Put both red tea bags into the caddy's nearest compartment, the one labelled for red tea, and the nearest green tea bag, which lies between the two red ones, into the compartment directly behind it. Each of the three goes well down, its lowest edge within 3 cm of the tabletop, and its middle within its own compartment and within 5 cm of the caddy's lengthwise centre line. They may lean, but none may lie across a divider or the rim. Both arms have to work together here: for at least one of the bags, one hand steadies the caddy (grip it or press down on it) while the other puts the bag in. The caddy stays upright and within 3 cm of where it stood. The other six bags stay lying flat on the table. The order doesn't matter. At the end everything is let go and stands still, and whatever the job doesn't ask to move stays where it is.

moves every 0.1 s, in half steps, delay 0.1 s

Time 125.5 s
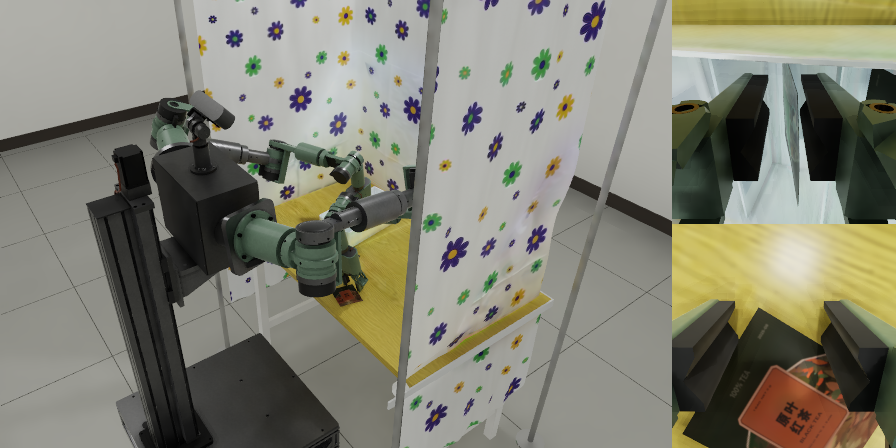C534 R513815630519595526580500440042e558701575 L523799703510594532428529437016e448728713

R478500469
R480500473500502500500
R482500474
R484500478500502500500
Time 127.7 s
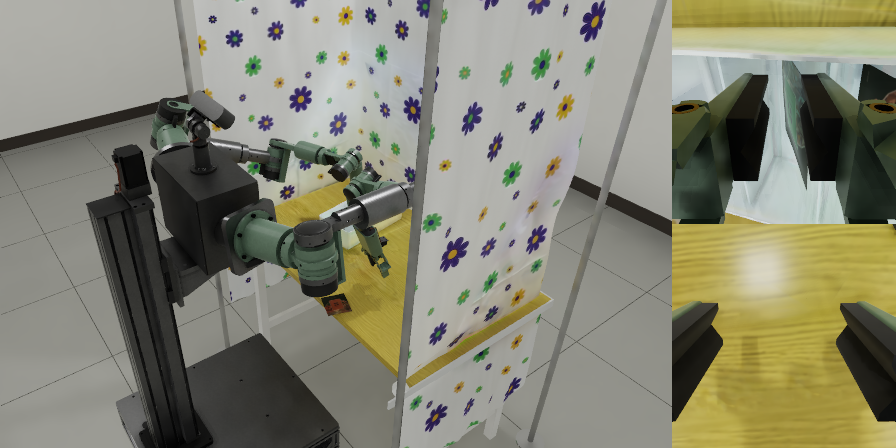C534 R539796630530595514544500410058e564688568 L523794700512594533427530439016e449727713

R591464528501534498508 L517450421504520481509
R562476520501524498507 L524466399507528470517
R538486513501516498500 L528480382507534463512
R518494506500508500500 L517500374507536463517e481560472
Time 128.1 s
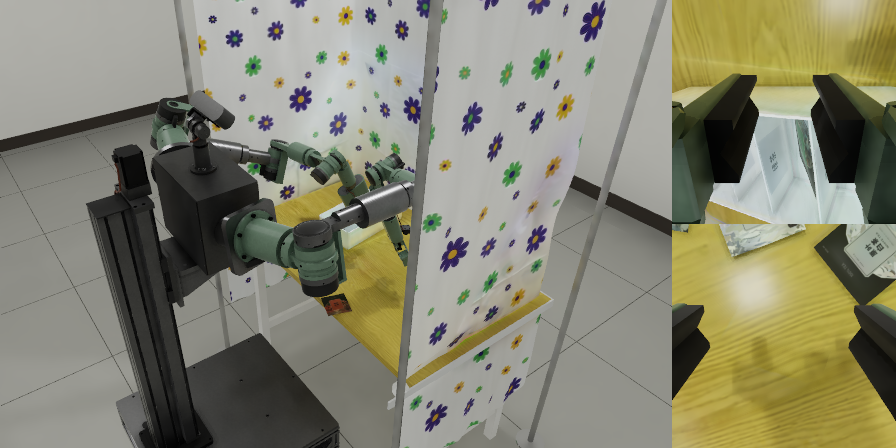C534 R555789635533594508523500403067e565686566 L527784681535588532425547453030e449729710

R503498502 L509512371507538463511e475568470
L493530369505538462516
L485536371505538462510
L466540379506534467513
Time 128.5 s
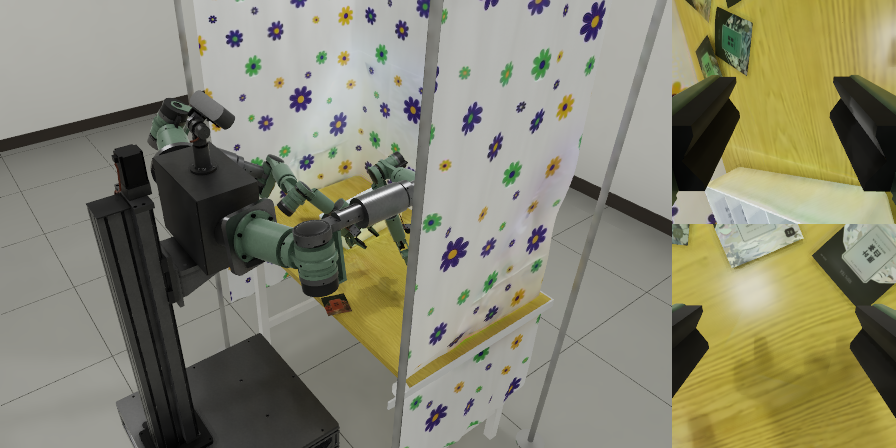C534 R557789636533594507520500402068e565685566 L529787653567571521432570477048e444742704

L456536387507528470508
L438532398505522476510
L422524409503518482506
L408520419502514487507
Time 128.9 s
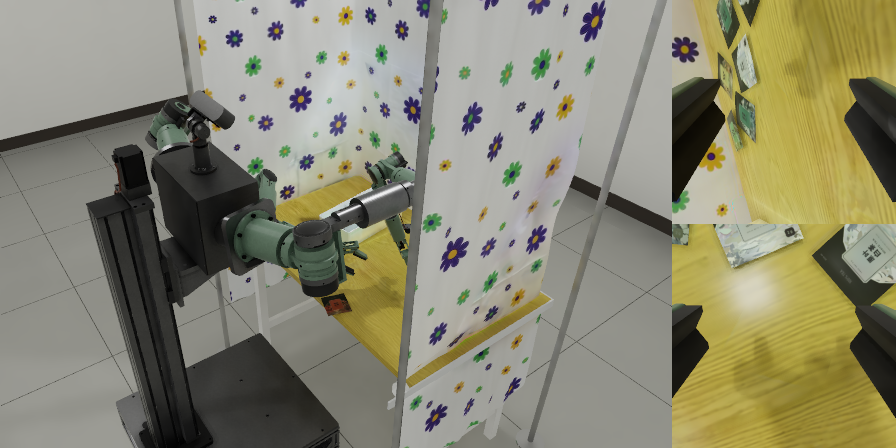C534 R557789636533594507520500402068e565685566 L518794629583555509445583493060e437753698

L398516426501508491505e455558446
L394516428502506494506e450558439
L395514427501506496505
L411512438501506496505
